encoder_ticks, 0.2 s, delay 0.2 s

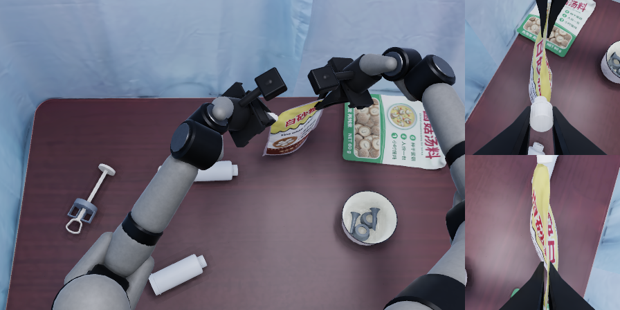R joints -48 34 -41 -61 3 -19 -81, 528 -148 217, -14 56 -82, 93 35 8, 3. L joints -10 14 -29 -126 -29 65 -65, 484 -40 248, 29 -64 -71, -91 -42 0, 19. Camera 20 24 1166, 39 0 -92, 0 -100 0
1506,2439,1583,1357,2083,1826,1123,3,1936,2204,1719,616,1714,2792,1307,19

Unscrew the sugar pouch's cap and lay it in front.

1507,2446,1578,1350,2082,1834,1132,0,1936,2207,1720,612,1716,2794,1302,0
